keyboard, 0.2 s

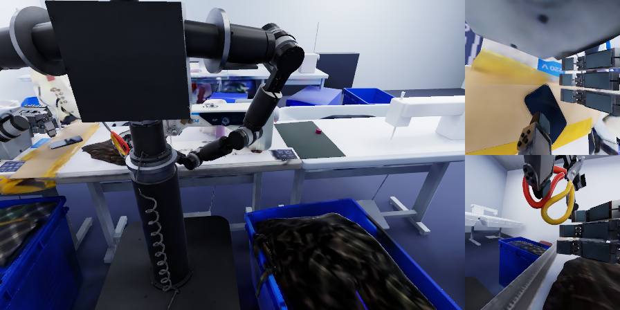R -471 505 959, -56 10 -82, 68 -50 -53, 35, tips -107 -56 137, -126 -132 128, -81 -125 126, -52 -136 120. L -942 546 1190, 0 100 3, -77 -2 64, 49, tips -110 62 134, -112 118 134, -87 136 134, -65 157 127. Camera 621, 0 49 87, 100 0 0

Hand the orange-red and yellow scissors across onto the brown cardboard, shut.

R> d2 r5 w20 k2 e2 j2 x2 L> x1
